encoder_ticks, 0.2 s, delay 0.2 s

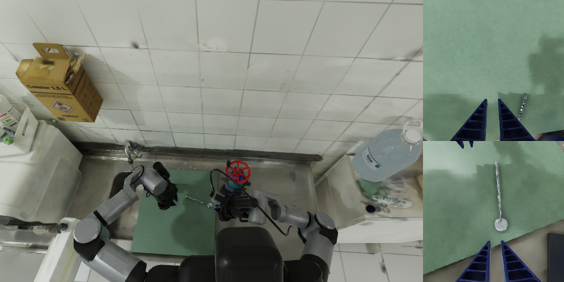R joints -48 -40 42 -130 -57 77 -75, 307 38 68, 20 61 -77, 91 -41 -8, 16. L joints -67 80 -61 -106 101 77 -20, 339 235 56, -6 -15 -99, 92 -38 0, 16. Camera 58 50 1170, 48 0 -88, -2 -100 -1
1502,1591,2525,574,1400,2929,1195,16,1283,2954,1353,845,3194,2921,1819,16

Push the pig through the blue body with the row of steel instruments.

1488,1612,2547,588,1433,2937,1201,15,1283,2954,1353,845,3194,2921,1819,17
